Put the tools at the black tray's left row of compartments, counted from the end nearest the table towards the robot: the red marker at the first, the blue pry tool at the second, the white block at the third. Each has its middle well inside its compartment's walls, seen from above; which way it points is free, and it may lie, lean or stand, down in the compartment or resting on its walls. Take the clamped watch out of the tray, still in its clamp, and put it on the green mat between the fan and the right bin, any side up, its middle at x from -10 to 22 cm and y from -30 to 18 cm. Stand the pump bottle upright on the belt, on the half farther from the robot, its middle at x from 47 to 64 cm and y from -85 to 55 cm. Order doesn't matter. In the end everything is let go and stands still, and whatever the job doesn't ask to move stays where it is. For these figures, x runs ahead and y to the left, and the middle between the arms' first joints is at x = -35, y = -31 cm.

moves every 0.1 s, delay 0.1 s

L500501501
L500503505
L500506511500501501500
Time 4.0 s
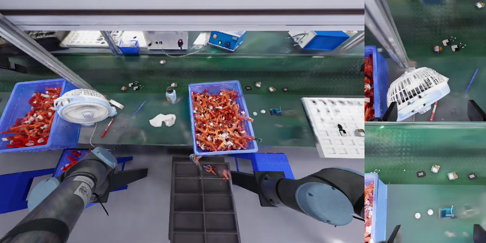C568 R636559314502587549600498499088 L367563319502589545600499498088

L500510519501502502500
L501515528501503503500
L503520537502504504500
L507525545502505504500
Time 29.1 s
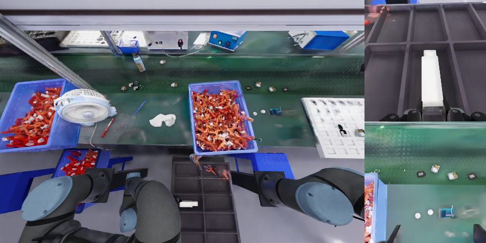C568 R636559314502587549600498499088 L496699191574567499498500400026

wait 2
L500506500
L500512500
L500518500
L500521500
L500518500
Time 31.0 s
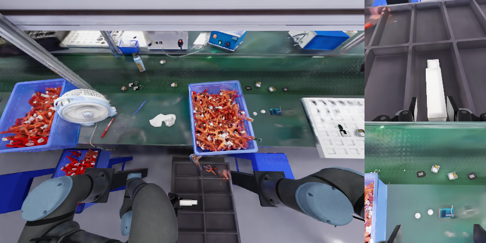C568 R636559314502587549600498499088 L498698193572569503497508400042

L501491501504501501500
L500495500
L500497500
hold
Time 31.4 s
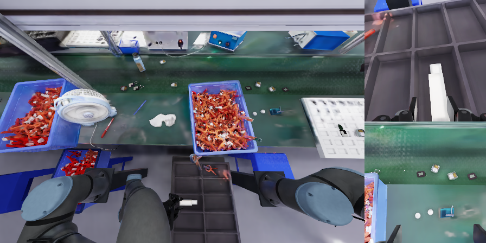C568 R636559314502587549600498499088 L498695194571570506496513401042

hold
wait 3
L508502508501500501500
L529503529504501502500
L555503562507501504500
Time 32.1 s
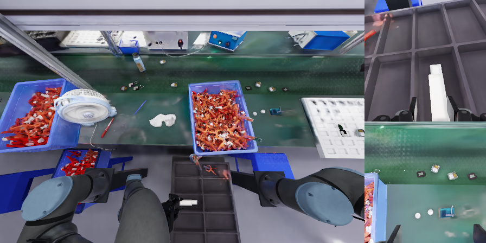C568 R636559314502587549600498499088 L499695194571570506495513401042

L578500598511502505500
L567499588509502504500
L570493608511502505500
L562488613510502505500
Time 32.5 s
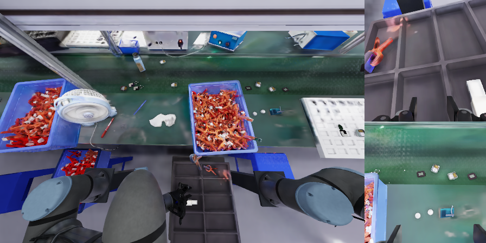C568 R636559314502587549600498499088 L513695211569572510493520402042

L547489591508501504500
L536489578506501503500
L522492551504501502500
L513495532
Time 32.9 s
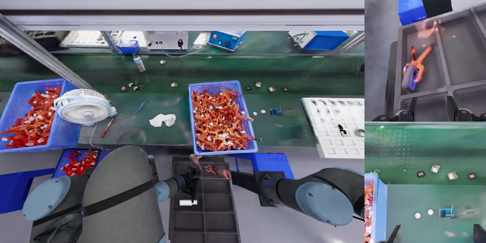C568 R636559314502587549600498499088 L525693232566573514491526404042

L507497518
L504498510
L502499505
L501499503
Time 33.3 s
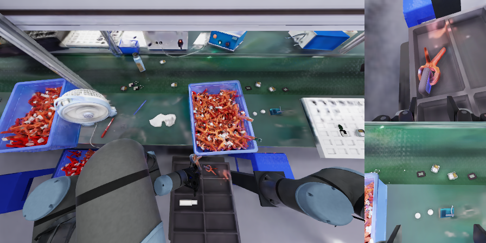C568 R636559314502587549600498499088 L528692239566574515490528405042

hold
hold
hold
hold
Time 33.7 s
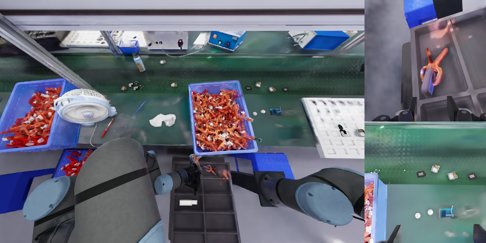C568 R636559314502587549600498499088 L528692240566574515490528405042

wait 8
L504504502
L509508504
L513512506
L516514507
L517515508
L513512507
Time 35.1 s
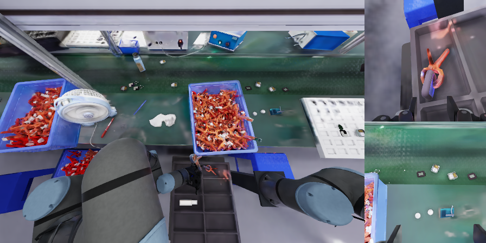C568 R636559314502587549600498499088 L531694241566574515490528405042

L513513506500501500494
L513514505500501500494
L515516505500501500494
L516517505
